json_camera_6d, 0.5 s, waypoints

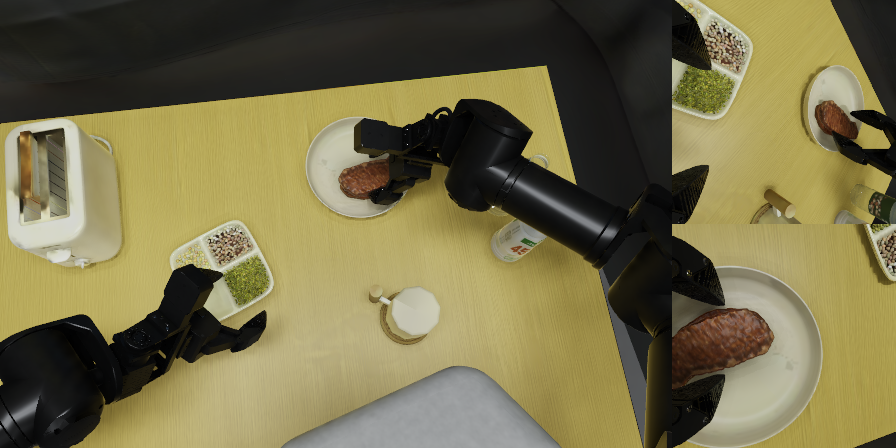R 68 -93 1029, -41 14 90, 3 -98 17, 70. L -149 112 886, 45 -26 85, 76 61 -22, 91. Camera 1017, 0 -26 -96
{"right": {"position": [0.068, -0.093, 1.029], "rotation": [-0.910, -0.097, -0.403, 0.029, -0.985, 0.171], "gripper": 0.070}, "left": {"position": [-0.149, 0.112, 0.886], "rotation": [0.461, -0.752, -0.471, 0.763, 0.607, -0.223], "gripper": 0.091}}

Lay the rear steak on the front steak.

{"right": {"position": [0.068, -0.101, 1.001], "rotation": [-0.910, -0.093, -0.405, 0.024, -0.985, 0.171], "gripper": 0.092}, "left": {"position": [-0.149, 0.112, 0.886], "rotation": [0.462, -0.752, -0.470, 0.763, 0.607, -0.222], "gripper": 0.092}}
